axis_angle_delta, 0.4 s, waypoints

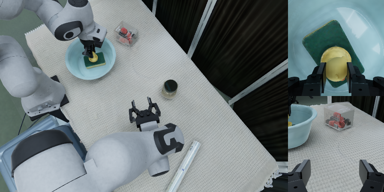R 371 -49 137, 26 90 -34, 96 -28 0, 60. L 283 309 100, -11 -5 -99, -68 -72 11, 25. Camera 255 -270 1039, 15 25 -96, 87 -49 1

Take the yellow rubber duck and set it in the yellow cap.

right position: 0.0 0.0 0.0; rotation: -0.25 0.95 0.18 0.1; gripper: 6.0
left position: 0.0 0.0 -1.6; rotation: 0.02 0.03 -1.00 0.5; gripper: 0.0
